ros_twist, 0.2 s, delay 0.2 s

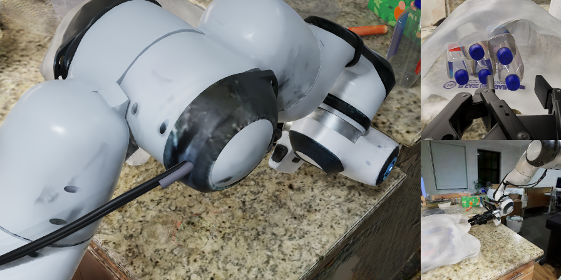R 611 160 111, 9 98 -17, 100 -9 -1, 48. Camera -20 -320 845, 52 42 -75, 63 -77 0

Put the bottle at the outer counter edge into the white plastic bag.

twist: {linear: {x: -0.008, y: -0.030, z: 0.008}, angular: {x: -0.06, y: 0.01, z: 0.00}}
gripper: {position: 0.048}
